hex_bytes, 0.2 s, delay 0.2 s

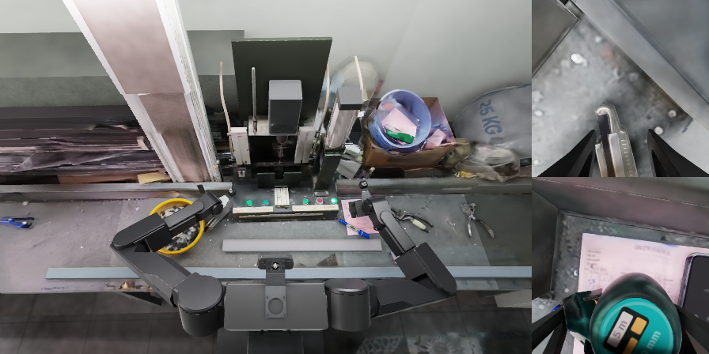R 399 1196 501, -7 94 33, 98 1 19, 84. L -192 1246 498, 13 98 13, 71 0 -70, 43. Camera 1266, 0 88 48, 100 0 0

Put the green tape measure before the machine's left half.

7FB7FC7F88008008009178008008008008008008E4
